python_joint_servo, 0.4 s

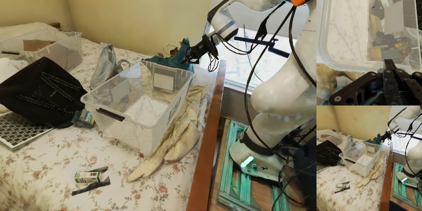R joints -59 11 6 -122 56 113 -8, 468 -313 310, 59 52 -61, 71 1 70, 1. Camera 225 560 679, 31 -72 -62, -89 -45 7
arm.servo_j([-1.026, 0.194, 0.109, -2.131, 0.973, 1.971, -0.134])
arm.gripper.move(0.001)

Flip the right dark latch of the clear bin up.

arm.servo_j([-1.083, 0.390, 0.081, -2.025, 1.110, 1.894, 0.010])
arm.gripper.move(0.002)
